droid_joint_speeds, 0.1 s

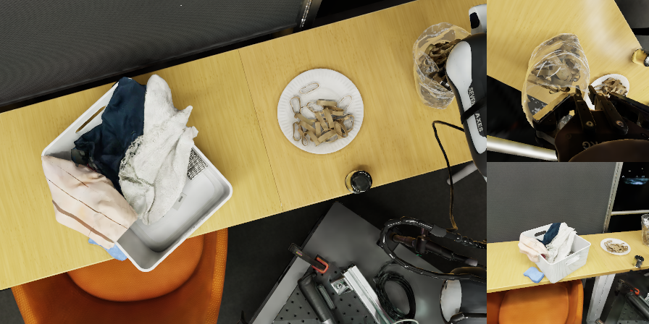R joints -66 45 2 -72 11 114 -72, 368 -640 195, 17 13 -98, -7 99 12, 22. Camera 546 -154 1315, 5 -5 -100, -80 -60 -1

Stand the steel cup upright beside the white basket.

[0.01, -0.01, -0.02, 0.01, 0.00, -0.02, 0.00, 0.42]
